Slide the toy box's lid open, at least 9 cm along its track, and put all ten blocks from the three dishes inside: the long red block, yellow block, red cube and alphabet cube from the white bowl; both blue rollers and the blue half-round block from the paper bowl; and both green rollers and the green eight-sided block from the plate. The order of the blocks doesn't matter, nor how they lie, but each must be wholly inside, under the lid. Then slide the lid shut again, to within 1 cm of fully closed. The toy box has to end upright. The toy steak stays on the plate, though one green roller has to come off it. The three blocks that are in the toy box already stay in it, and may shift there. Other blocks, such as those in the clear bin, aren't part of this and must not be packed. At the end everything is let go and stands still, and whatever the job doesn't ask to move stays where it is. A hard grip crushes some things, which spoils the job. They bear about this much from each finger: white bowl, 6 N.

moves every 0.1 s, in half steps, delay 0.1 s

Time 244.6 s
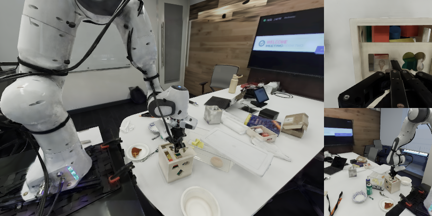C526 R519630379501600499465502594000e455471366

R434516485
R445516488
R448516491
R448516491
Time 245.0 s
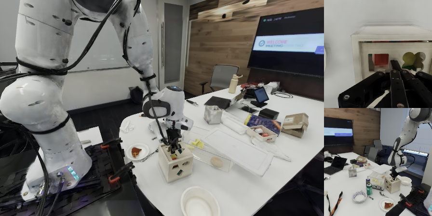C526 R515630377500600499465501594000e454470365

R448516491
R447516489
R448516491
R454516492
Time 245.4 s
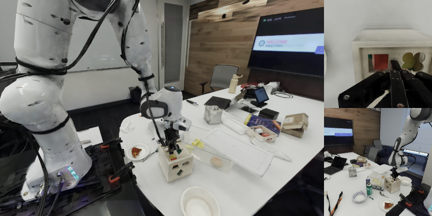C526 R513630376501600499465501594000e453469365

R456516491
R457516490
R458516492
R458516492
R460516491
R460516491
R460516491
R476486498502498503540
